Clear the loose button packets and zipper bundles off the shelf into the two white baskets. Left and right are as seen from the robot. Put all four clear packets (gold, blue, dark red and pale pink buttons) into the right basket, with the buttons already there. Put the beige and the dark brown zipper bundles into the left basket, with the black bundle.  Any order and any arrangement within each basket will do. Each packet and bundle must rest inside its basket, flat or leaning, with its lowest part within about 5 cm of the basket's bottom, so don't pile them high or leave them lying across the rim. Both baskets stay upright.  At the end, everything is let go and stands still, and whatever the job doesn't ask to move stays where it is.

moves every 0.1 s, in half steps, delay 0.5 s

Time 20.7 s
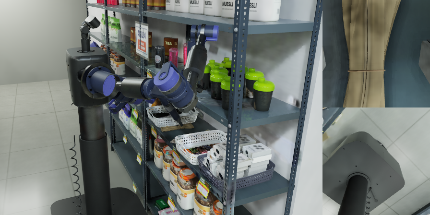C520 R527611565498600502461501408090e515575490 L532705745549583527532511406061e432671776

L503516503498500504500
L503510503
L501504502500500503460
L500502500501500502460
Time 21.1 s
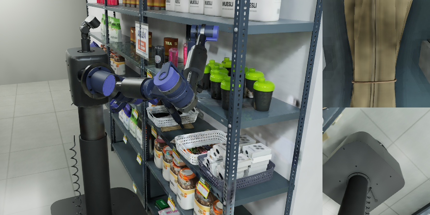C520 R527611565498600502461501408090e515575490 L533709748544585527532513406061e433670777

L502500499500500500460
L500500500500500500462
L500500500500500500462
L500500500500500500462
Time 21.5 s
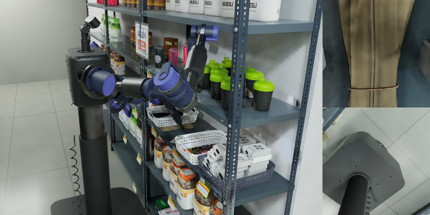C520 R527611565498600502461501408090e515575490 L534711748543586526531513406044e434670777

L499488498502500496490
L497476497504502492490
L494442489505502481490
L491414482507502471490
